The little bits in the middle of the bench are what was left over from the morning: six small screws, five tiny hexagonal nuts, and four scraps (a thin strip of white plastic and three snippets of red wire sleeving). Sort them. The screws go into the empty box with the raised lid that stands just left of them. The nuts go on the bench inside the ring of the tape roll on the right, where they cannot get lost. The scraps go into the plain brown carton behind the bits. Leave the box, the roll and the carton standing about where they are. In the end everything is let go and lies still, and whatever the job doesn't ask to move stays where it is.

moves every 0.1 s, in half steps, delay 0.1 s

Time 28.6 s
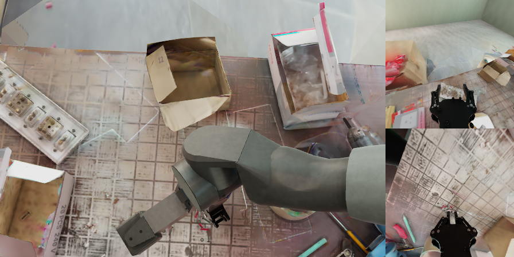C572 R507736293500600500449500586013e577633276 L421684341530556577594498465071e369672221

R502504500
R504502500
R504502500
R504504500
R504504500
R502502500
hold
R504504500
R504506500
R502506500
R502506500
R504506500
R504506498
R504504498
R504504498
R504504498
R504504498
R504506498498500500488
R504506498498500500488
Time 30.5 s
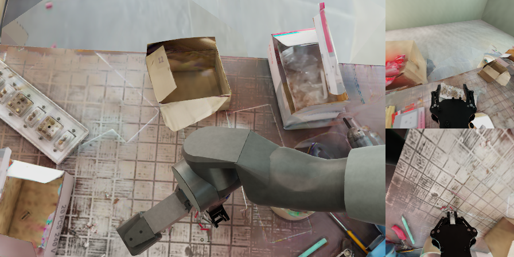C572 R507737293500600500449500586009e577634276 L421684341530556577594498465071e369672221

R504504498500500500495
hold
hold
hold
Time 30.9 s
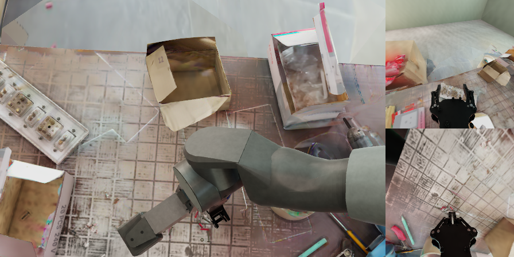C572 R507737293499600500449499586004e577633276 L421684341530556577594498465071e369672221

R502470500
R502436500
R498446504
R499478506
R500496500
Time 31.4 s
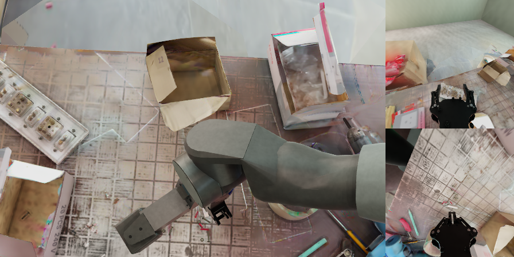C572 R507729293500600500449500586004e579629274 L421684341530556577594498465071e369672221

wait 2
R526484504498498500497
R551472508498496500497
R549474514
R551474512500498502497
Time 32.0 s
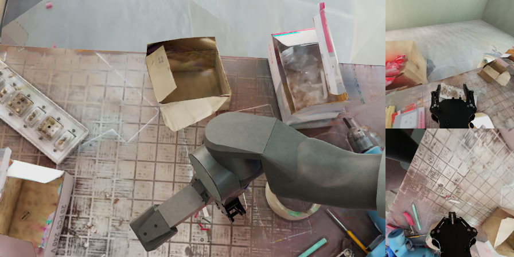C572 R513726294499600499447500585004e584626271 L421684341530556577594498465071e369672221

R561472511498494502497
R549478512
R545482510500498502497
R555482509498494502497
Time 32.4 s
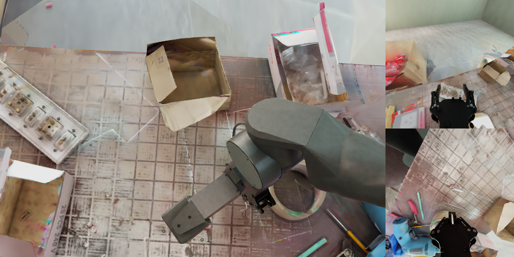C572 R523721295498600498445501583004e592623265 L421684341530556577594498465071e369672221

R561484513500496502497
R557486513500496502497
R553492510498494502497e526484470
R551496512498494502497e522486472
